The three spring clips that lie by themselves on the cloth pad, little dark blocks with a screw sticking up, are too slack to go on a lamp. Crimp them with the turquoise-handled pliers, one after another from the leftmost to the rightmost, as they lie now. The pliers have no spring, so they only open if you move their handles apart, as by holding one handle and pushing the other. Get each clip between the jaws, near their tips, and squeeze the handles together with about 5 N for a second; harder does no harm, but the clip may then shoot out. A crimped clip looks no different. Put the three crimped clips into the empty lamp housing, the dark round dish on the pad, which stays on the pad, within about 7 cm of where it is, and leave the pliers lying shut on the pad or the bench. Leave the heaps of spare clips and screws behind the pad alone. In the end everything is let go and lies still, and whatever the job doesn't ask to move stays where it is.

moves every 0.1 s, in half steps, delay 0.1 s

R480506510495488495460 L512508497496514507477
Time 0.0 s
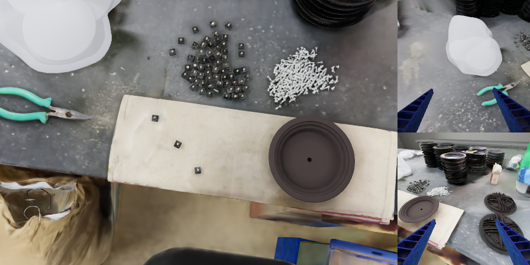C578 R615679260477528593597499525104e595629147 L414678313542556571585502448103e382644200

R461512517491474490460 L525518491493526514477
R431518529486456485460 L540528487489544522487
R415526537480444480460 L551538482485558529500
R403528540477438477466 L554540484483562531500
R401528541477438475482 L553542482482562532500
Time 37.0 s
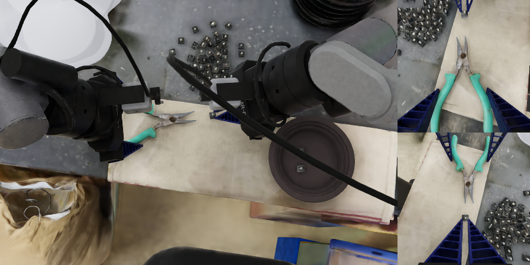C578 R522709300443581491485500599011e601629257 L488716299557582507512500401082e402622267

R596478456500502500490 L501498502500500500460
R600490455500506500490 L501498502500500500460
R606502455499510498490 L500500500500500500466
R607506457498514499490 L500500500500500500485
R603508458498514501490 L500500500500500500488
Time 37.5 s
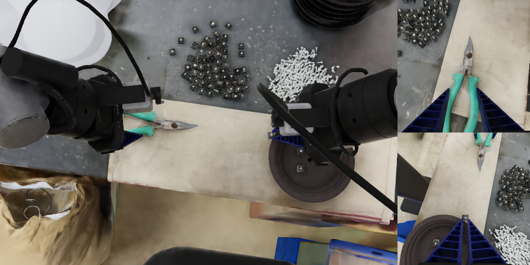C578 R545704291442581494488498599011e615624241 L489716299557582507511500401047e402622267

R597508460498514501490 L500500500500500500488
R574508468498510499490 L500500500500500500488
R552508478498506499490
R526504487
R511504495
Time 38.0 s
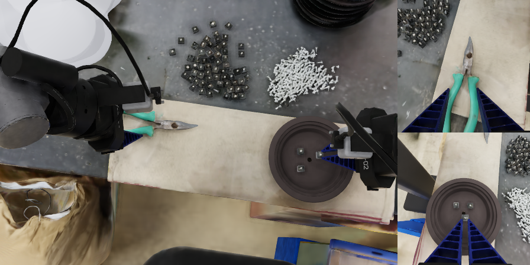C578 R566704283442581500498499600011e622621224 L489716299557582507511500401047e402622267

R503504497
R503504497
R503504497
R503504497
R503504497
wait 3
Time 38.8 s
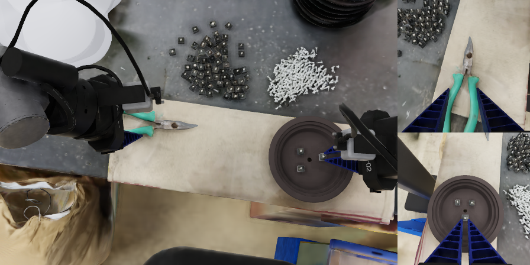C578 R566705282442581499499500600011e622621224 L489716299557582507511500401047e402622267

hold
R500514500 L500500500500500500526
R500528500 L500500500500500500526
R500532500 L498476501500500500518
R500530500 L498452501
R499516502 L483430505502510506500
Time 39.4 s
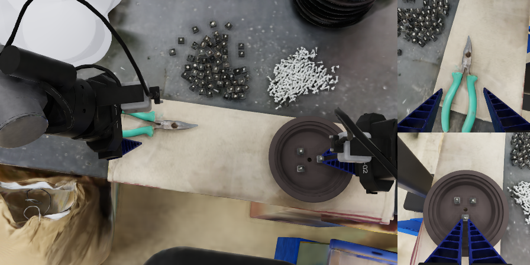C578 R567710282442581499498500600011e622622225 L488713298557582506512499401071e401621266

R498506501 L462422504501522512500
R499500502500502500514 L461430510503520510500
R499500502500502500510 L468444511502516508500
R498480501500500500507 L481472507501508504500
R498462501 L496488507
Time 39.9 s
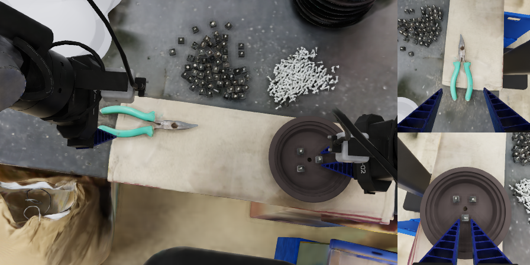C578 R567711282442582499499500600020e622623225 L480698298550586498496499400071e399616261

R505446503
R511440503
R530432504502500499540
R547428506502500499540
R541444508502502501525
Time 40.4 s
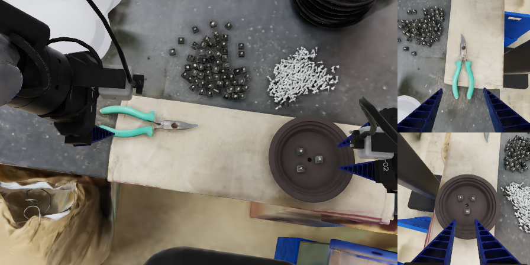C578 R570699282442582498498501600034e623619221 L479697299550586498496500400071e398616261

R529460507502502501506
R513480503
R503492505
hold
hold
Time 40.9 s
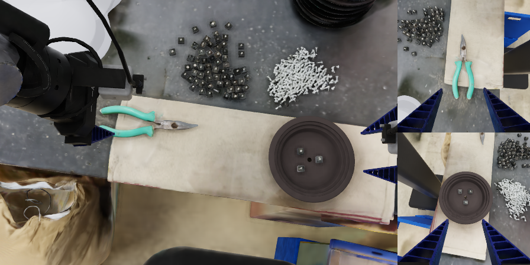C578 R577691282442581499499500600059e623617219 L480697299550586498496500400071e398616261

hold
hold
hold
hold
hold
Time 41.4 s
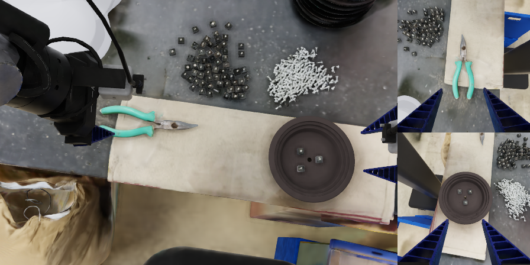C578 R577690283442581500499500600059e623617219 L480697299550586498496500400071e398616261

hold
hold
hold
hold
hold
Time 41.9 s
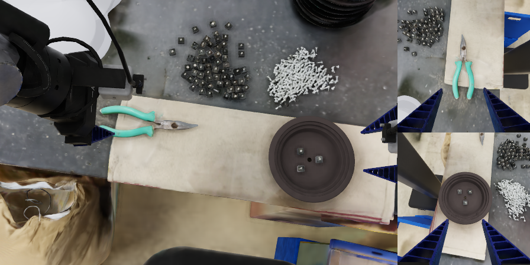C578 R577690283442581500499500600059e623617219 L480697299550586498496500400071e398616261

hold
hold
hold
hold
hold
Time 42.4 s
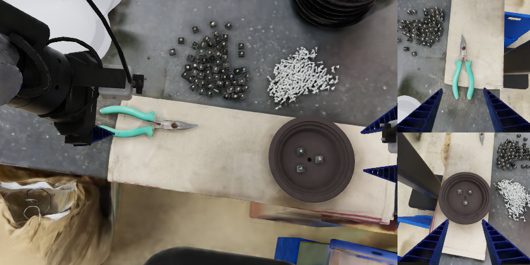C578 R577690283442581500499500600059e623617219 L480697299550586498496500400071e398616261

done
